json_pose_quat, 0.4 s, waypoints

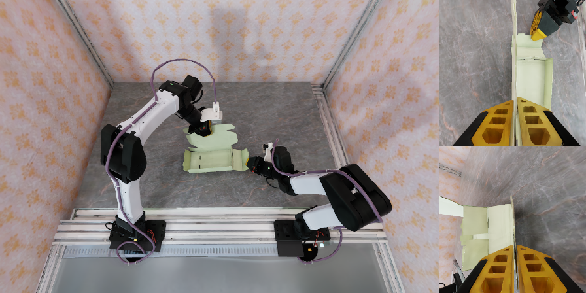R 268 -123 37, 53 62 -57, 4 -70 -72, 1. L 342 39 161, -9 -54 -84, -100 1 9, 2. Camera -111 2 851, 49 0 -87, 0 -100 0
{"right": {"position": [0.268, -0.123, 0.037], "rotation": [0.379, -0.882, 0.089, -0.265], "gripper": 0.001}, "left": {"position": [0.342, 0.039, 0.161], "rotation": [0.230, 0.683, -0.674, 0.165], "gripper": 0.002}}

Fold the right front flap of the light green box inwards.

{"right": {"position": [0.273, -0.121, 0.040], "rotation": [0.378, -0.879, 0.096, -0.274], "gripper": 0.000}, "left": {"position": [0.341, 0.039, 0.160], "rotation": [0.229, 0.683, -0.674, 0.162], "gripper": 0.000}}
